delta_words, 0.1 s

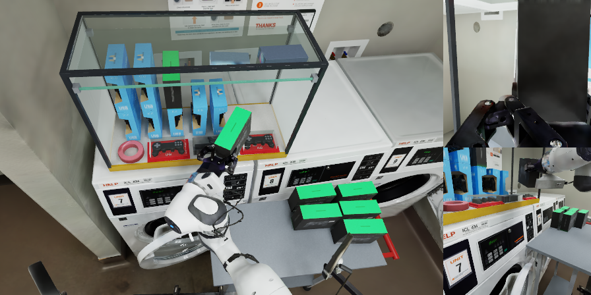R 73 804 578, 47 8 88, -88 5 47, 60. Camera 1028, 5 81 58, 100 -7 0

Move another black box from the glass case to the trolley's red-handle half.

R right 19 up 20 near 27 tipaway 7 cw 4 close 40
